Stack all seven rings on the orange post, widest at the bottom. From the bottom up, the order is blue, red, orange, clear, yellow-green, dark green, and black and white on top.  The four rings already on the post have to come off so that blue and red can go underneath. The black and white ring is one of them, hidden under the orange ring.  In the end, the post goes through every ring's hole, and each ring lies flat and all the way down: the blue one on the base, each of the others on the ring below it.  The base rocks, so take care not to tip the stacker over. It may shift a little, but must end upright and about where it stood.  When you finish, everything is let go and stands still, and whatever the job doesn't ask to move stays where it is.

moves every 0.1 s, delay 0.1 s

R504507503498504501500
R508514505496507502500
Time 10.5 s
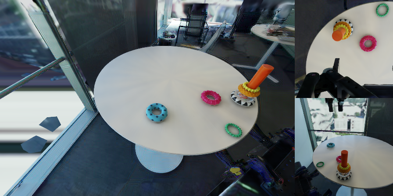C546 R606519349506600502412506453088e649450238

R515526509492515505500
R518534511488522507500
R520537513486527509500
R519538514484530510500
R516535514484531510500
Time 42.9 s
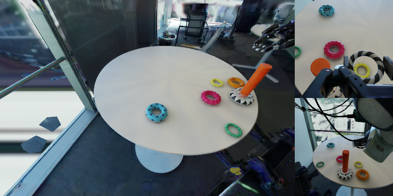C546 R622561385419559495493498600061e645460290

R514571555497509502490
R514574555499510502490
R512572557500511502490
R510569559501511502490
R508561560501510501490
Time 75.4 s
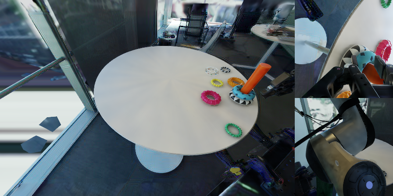C546 R628599346430571498429430498035e646456284

R431524480500527500500
R437514495500529499500
R444505506500530499500
R456494514500527499500
R464486519501524500500
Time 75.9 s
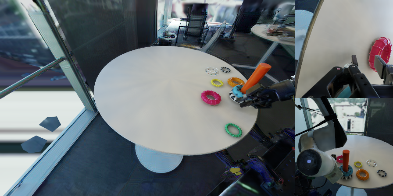C546 R603605344434571524434430526035e638454279

R475483518501518500500
R481484517501513500500
R490488513500508500500
R495492510500505500500
R498496508
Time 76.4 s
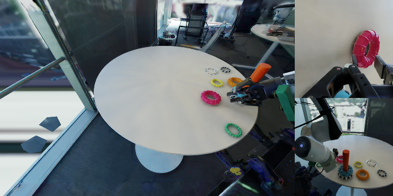C546 R596601349439571535439429536035e635453275

R498498506
R498499505
R498499505
R498499504
R498500503
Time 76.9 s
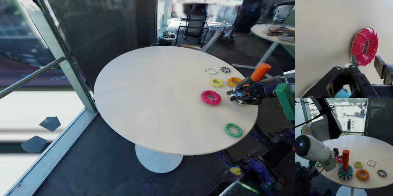C546 R596600350439571536439429537035e635452274

R499500502
hold
hold
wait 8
R496507503
R491512506
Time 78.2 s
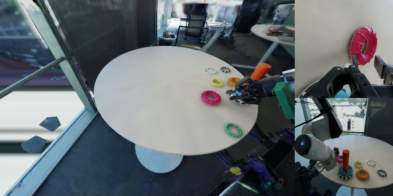C546 R595600350440571536439430537035e634453275

R487518509
R484523511
R486523510
R489520509
R493516508
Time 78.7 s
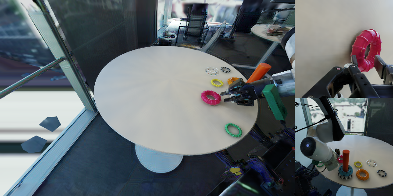C546 R591607352440572535440430539035e631456282

R495511507503498500500
R496508506503498501500
R496506505503499501500
R496503505503499501500
R496501504503499502500
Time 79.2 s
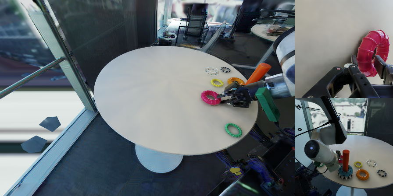C546 R590610353441572535439431539035e630458286

R497500503503499502500
R498500502503499502500
R498500502503498501500
R498500502503498501500
R498500502
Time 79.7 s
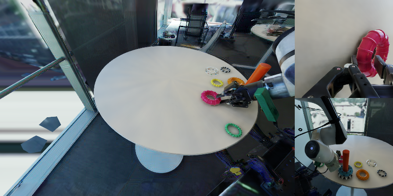C546 R590610354440572536439431537035e629458287

hold
hold
R502500501
R502500501
R502500501
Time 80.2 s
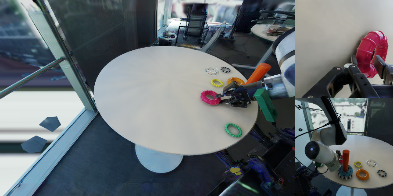C546 R589610354439571536439429536035e629458287

R502500501
R502500501
hold
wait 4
R500502499499500500476
R500503500499500500476
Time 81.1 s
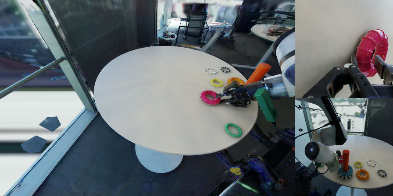C546 R589610354439571536439429536033e630458287

R500492499499500500479
R500479498500500500485
R499459495500498500485
R499439492499496500485
R502418489499493500490
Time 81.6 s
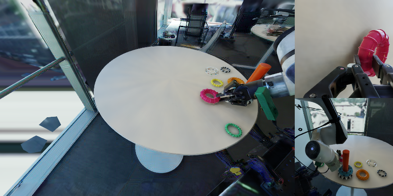C546 R589606355438570535439429535027e632456281

R505404487500491499490
R513398489500489499490
R521398492501487499490
R533405498500484500490
R540414502500481501490
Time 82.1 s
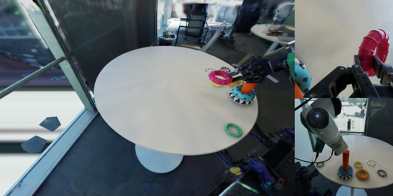C546 R594570357433571522432430520027e641449257

R551434509499478501490
R557450517498477500490
R563474520497476499490
R566494521497474498490
R561512515497476498490
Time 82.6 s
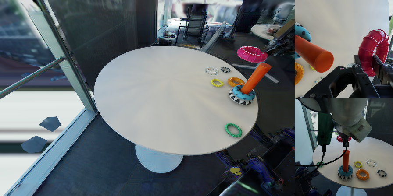C546 R615553361428570505430428501027e647449254

R555522509497479498490
R539522503497484498490
R527516499497488498490
R514507498498492498490
R506499499498494498490
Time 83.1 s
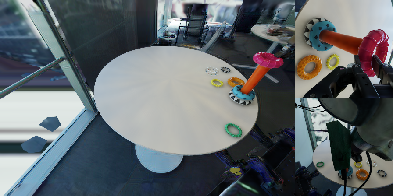C546 R631561363429570491431429490027e648451270

R501495498499496499490
R500493498499497499490
R500494497499497499490
R500494497499497499490
R500495498
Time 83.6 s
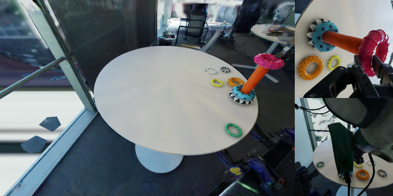C546 R632561363430570489431429488027e648452272

R500496499
R499498499
hold
hold
hold
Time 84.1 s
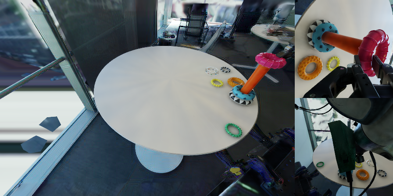C546 R632560363430570488431429487027e648452272

R498501500
R496502499
R496508499
R497513500
R498522500
R498530500
R498543501
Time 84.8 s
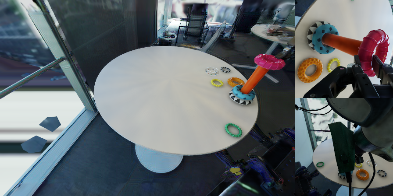C546 R631563362430570486431429489027e647453275

R497553503
R496561504503502500490
R496564503503502500490
R497563503503501500490
R498560502503501500490
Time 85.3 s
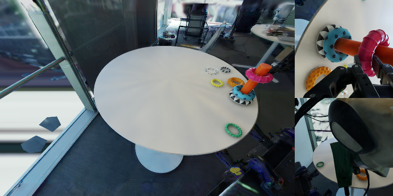C546 R630581361430570485431429490027e646456284

R499550503503501500490
R499540503504501500490
R500530504504501500490
R500523505504502499490
R501516505504502499490
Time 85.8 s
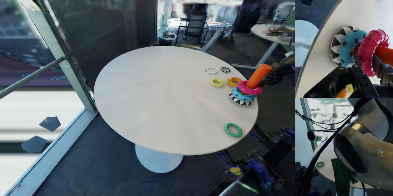C546 R630594360430570484431429490027e645460293

R501511506504502499490
R501508505504501500490
R501507505504501500490
R501507505504501500490
R501507505504502500490
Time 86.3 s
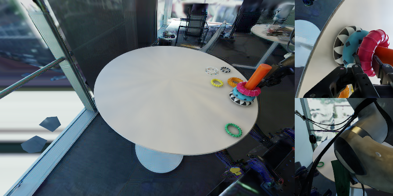C546 R630595360430570485431429489027e645461294

R501507504503502499490
R501505502
R500503500
hold
hold
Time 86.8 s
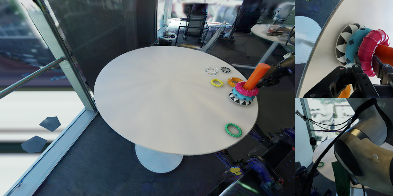C546 R630597361430570488431429488027e645461294

hold
hold
hold
hold
hold
hold
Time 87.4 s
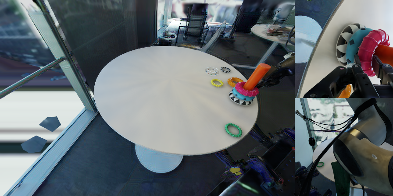C546 R630597361430571488430429488027e645461294

hold
hold
R507495500500500500514
R513489501500500500509
R518485503497502500509
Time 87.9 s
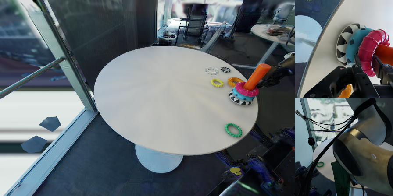C546 R631597362431571489430430489034e646461294

R520481504494503501500
R521479509486509501500
R520478513479514501500
R518480517473518501500
R517486520469520501500
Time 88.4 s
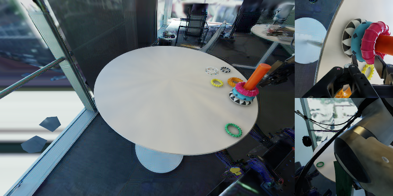C546 R638593366430571491428431508035e647462295

R514492521467521501500
R512498521466521501500
R510501521465521502500
R507502521465522502500
R505504523465522502500
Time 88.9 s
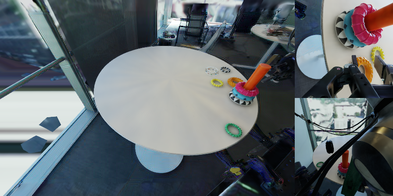C546 R642593373427568488437442552035e649467302

R502504524466523502500
R499506524466523502500
R497506524466523502500
R495508523466523502500
R493509523467523503500
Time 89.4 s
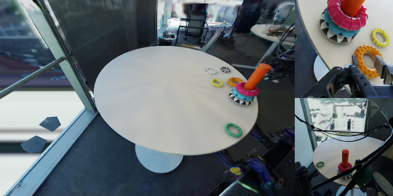C546 R642597381424564488460468586035e649475310

R492510521470520503500
R490510520472518503500
R490507516478513503500
R489504513482509503500
R491499508487504503500
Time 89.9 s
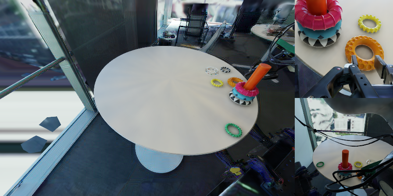C546 R640604388421561490482493598035e649482316

R493495505491501503500
R494492503493500503500
R495491502494499504500
R495491501494499504500
R495491500494499504500
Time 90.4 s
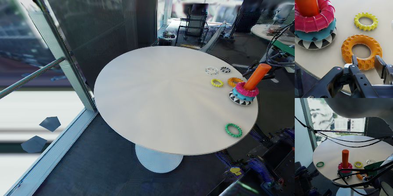C546 R639604389421560489484497599035e649484317

R496493500495499503500
R498495498497499502500
R498497498
R499499498
R498499498
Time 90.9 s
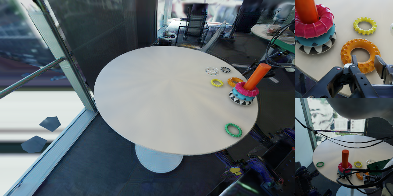C546 R638602389419557487484500599035e649485318

hold
hold
hold
hold
hold
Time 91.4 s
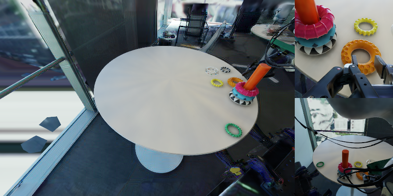C546 R638602389419557486483500599035e649485319

R496506499500500500540
R491512498500500500540
R485519498500500500540
R481525498500500500540
R483526499501501500532
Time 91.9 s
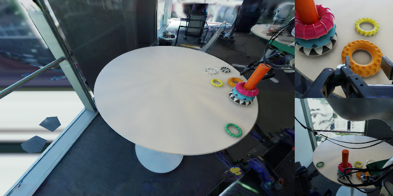C546 R634606388419556485483502598069e648487320

R486525499502501499523
R491521500503501499514
R494517500503501499505
R497512501503500499500
R498509501503500499500
